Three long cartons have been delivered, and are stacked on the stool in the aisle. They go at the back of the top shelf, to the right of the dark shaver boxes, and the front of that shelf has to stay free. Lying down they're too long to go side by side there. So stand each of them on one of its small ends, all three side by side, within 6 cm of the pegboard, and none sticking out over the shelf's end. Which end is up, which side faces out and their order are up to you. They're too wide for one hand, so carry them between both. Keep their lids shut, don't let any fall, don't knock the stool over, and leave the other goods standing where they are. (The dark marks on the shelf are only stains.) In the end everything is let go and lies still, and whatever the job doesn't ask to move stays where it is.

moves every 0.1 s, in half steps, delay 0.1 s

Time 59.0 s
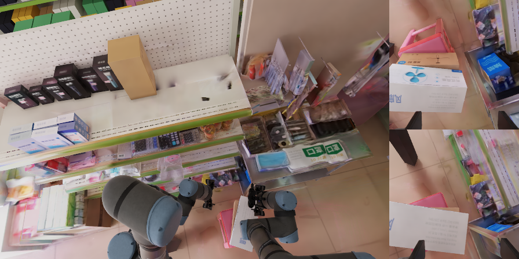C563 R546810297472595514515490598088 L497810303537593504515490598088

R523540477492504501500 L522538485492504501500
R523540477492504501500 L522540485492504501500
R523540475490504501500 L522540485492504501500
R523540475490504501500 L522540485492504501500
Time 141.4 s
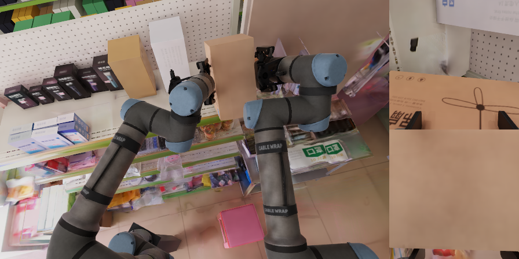C563 R535660391459566563487428568088 L498661384521565573487428568088

R469494544513498504500 L494490547516502500500
R469496544513498504500 L494492549516502502500
R467496544513498504500 L494494549516502502500
R469496544515498504500 L494494547514502502500
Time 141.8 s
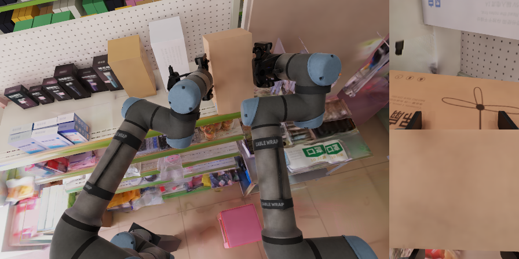C563 R533660397459562567488424564088 L496660390521561576488424564088

R469500542515498504500 L494498547516502502500
R469502542517496504500 L496500547516502502500
R469506542517496504500 L494504545518502502500
R467508542517496504500 L494506545518502502500
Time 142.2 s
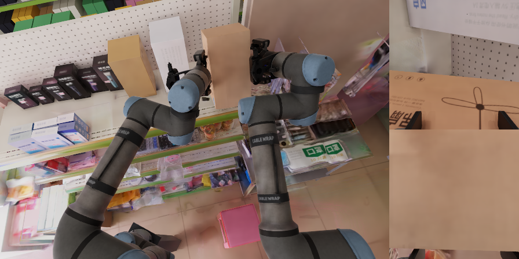C563 R532660402458557570489420559088 L495660396520557580489420559088

R467510542517496504500 L494508545518502502500
R467510542517496506500 L494508545518502502500
R465510543519496506500 L494508545518502502500
R468508536517496504500 L495506539516502502500
